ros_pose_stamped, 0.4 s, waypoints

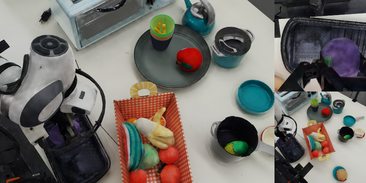R 318 110 97, -19 -6 -98, 7 99 -8, 57. Camera 280 -258 960, 28 35 -89, 78 -63 0
pose: {position: {x: 0.3182, y: 0.1098, z: 0.0967}, orientation: {x: -0.041, y: -0.994, z: 0.037, w: 0.094}}
gripper: {position: 0.0565}

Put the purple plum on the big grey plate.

pose: {position: {x: 0.4629, y: 0.1172, z: 0.1501}, orientation: {x: 0.036, y: -0.995, z: 0.036, w: 0.081}}
gripper: {position: 0.0165}
